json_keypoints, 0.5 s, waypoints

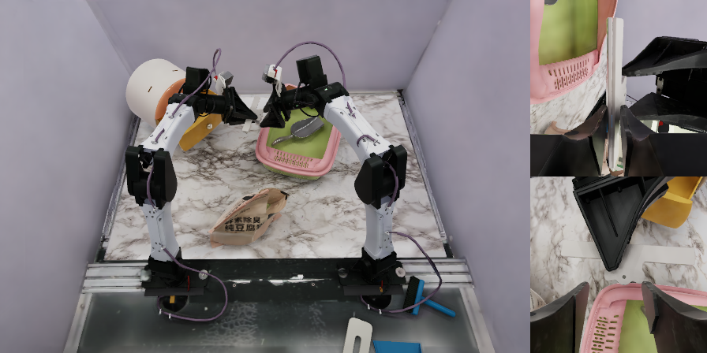R 428 17 259, 12 91 -39, 99 -16 -5, 60. L 436 58 246, 17 -93 -33, -4 -34 94, 16. Camera -175 10 951, 49 1 -87, -1 -100 -2
{"right": {"points": [413.2, -92.3, 306.6, 388.5, 23.2, 261.4, 467.5, 10.7, 257.2]}, "left": {"points": [414.9, 169.2, 286.1, 435.0, 51.8, 263.0, 436.3, 64.2, 229.3]}}

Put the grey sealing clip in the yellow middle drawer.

{"right": {"points": [278.1, -115.3, 387.4, 249.8, -26.6, 300.8, 333.3, -29.4, 311.5]}, "left": {"points": [409.4, 225.8, 339.6, 458.7, 142.6, 267.8, 465.1, 158.2, 257.0]}}
